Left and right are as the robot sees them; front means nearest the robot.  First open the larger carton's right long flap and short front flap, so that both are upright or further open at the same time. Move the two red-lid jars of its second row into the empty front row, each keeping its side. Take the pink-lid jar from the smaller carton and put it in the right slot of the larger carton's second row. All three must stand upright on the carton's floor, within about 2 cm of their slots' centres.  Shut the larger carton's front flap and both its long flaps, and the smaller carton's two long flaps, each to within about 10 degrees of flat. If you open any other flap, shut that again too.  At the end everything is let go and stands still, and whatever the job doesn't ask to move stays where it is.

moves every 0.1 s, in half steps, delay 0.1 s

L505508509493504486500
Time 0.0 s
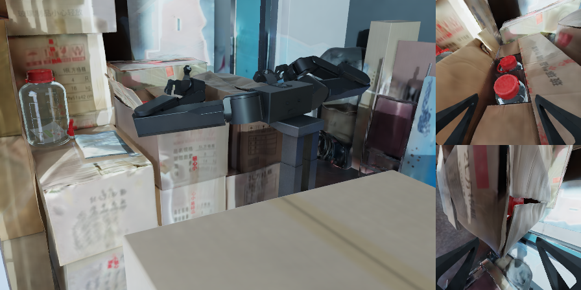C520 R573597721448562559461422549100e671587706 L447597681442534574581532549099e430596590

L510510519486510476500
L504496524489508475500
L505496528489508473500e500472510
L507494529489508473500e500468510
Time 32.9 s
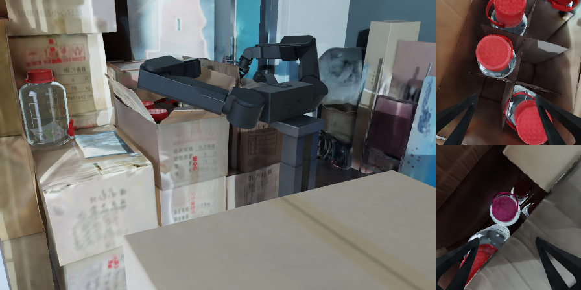C520 R522604777459590511528501596099e607546730 L447605686469588537571496570100e438557603

R496492499 L500542490487498494500
R497492497 L502542491487500494500
R497492497 L502542491488500495500
R496492499 L500544490488498495500
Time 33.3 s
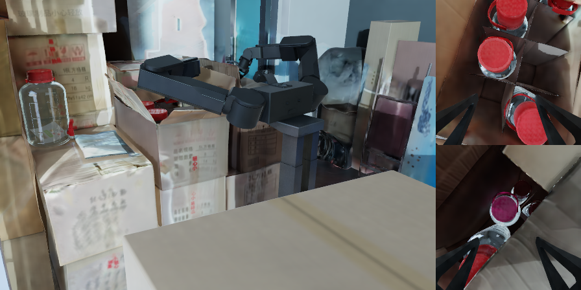C520 R522604777459590511528501596099e607546731 L447606686470588536571496570100e438557603

R496492499 L504534493491500495500
R498494499 L504526495493500496500
R498496499 L501512498
R499496502 L500506500
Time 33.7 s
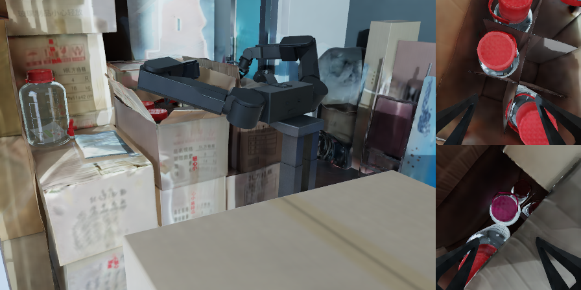C520 R522604777460591511527500596099e607546731 L447609685470590533570497571100e438558603

R497494500 L500504500
R497496500 L501504498
R498496499
R498496499
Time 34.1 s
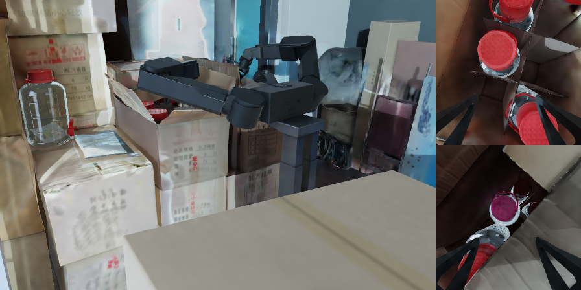C520 R522604777460591512527499596099e607545730 L447610684471590532570498571100e437559604

R497496500
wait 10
R500480500507512495500 L479522503497494497500
R502460501513522490500 L459544505491486495500
R496464489512510492500 L461540504493484496500
R495482491512512489500 L464538512496488499500
R506492502513524485500 L468546520498494499500
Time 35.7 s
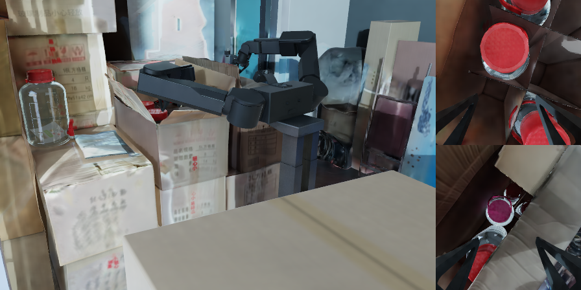C520 R522596778467591526542490590099e605540726 L440618685472593525565499576100e436562605

R501494496509514489500 L477540515
R493492496512514489500 L480542512
R501502508514524486500e468488492 L477544522
R496504505517524483500e455486489 L482534516
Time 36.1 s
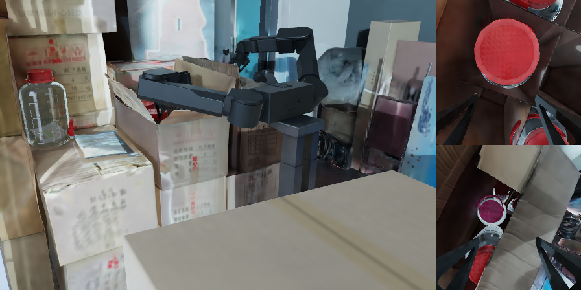C520 R522593780480590539555477580099e599535724 L435628687472593524564499577100e435567608

R490506502516524484500 L495514509
R491510505517526483500 L500486510
R495510509517526483500 L498484512
R498512512517526483500 L498484512
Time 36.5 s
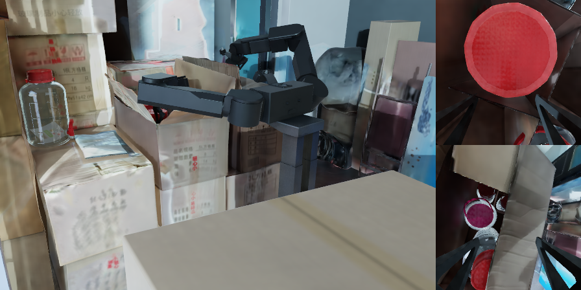C520 R520592781497585553566462564099e588532720 L435632687473594522563500578100e434571609

R500514516517528483500 L498486509
R503534521516526484500 L501490506
R511552527514524486500 L499494504
R528574526503514490500 L500496503e505488504
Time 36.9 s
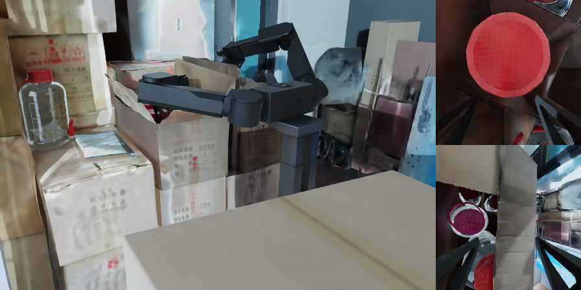C520 R520594783515577561573449546099e577533718 L435631688472593523563500578100e435570609

R532578524499506494500 Le505488504
R541558523
R552542525495502496500 L501510496
R551526526 L501510496
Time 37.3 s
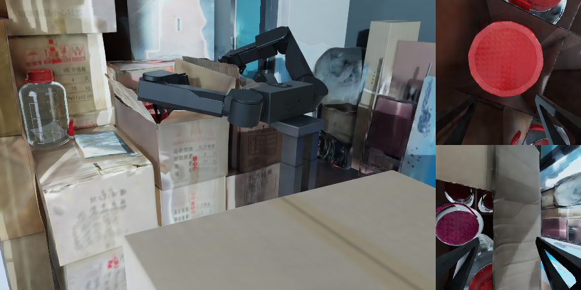C520 R524602788517576562573448544099e576536721 L435629689472593525563499577100e435568609

R548520524 L500506497
R533516514 L501504498
R522514505
R513486503
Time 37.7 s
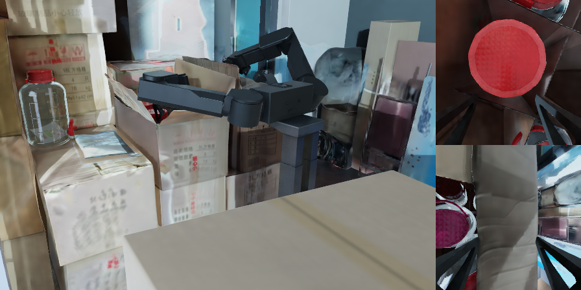C520 R529604790518577561573448544099e580536722 L434630688471593524563499578100e435568609

R515460504
R518434512
R522428518502504504500
R532428527499506507500
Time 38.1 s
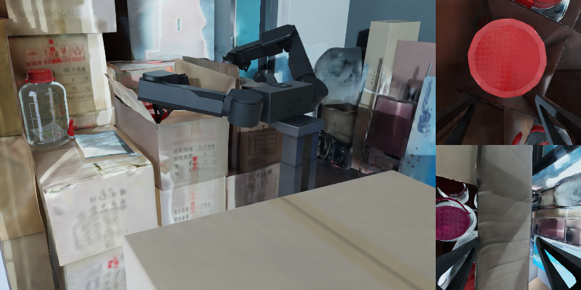C520 R529595789517578560571448547099e582533720 L435630688471593524563499578100e435568609

R541430532497506510500
R544446531498508512500
R553454536496508515500
R557460537490506515500
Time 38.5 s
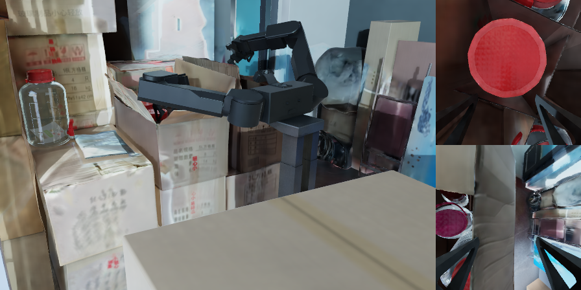C520 R534583792513580559573452549099e589530718 L435630688471593524563499578100e435568609

R561458540492508519500
R564460542493508518500
R565468541493506515500e541500500
R563472539494506516500e534500500
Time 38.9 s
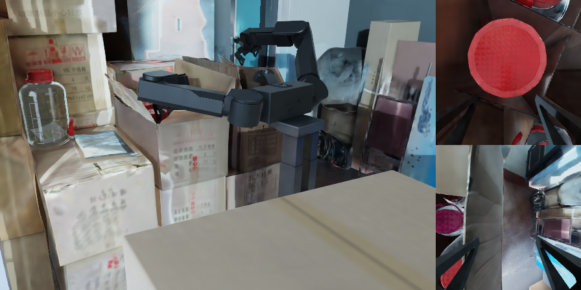C520 R543576798506584553577462551099e597529719 L435630688471593524563499578100e435568609

R574478546497508510500
R580490548497508510500
R580498548497508510500
R583510548495508509500
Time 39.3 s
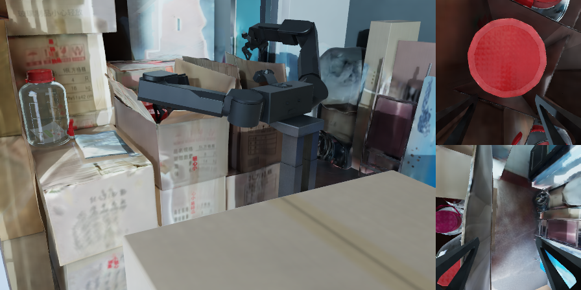C520 R554572805501585552579467552099e603530719 L435630688471593524563499578100e435568609

R583520548497508510500
R580528545495508509500
R576542543494506508500
R571556543495506509500
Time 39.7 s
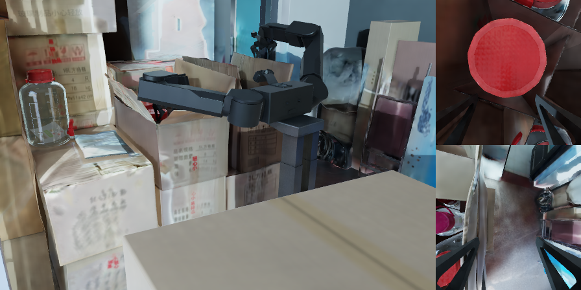C520 R565573812496586551581473552099e611534722 L435630688471593524563499578100e435568609

R567564538494506508500
R564572532492506506500
R555574530493506505500
R549574525492504504500
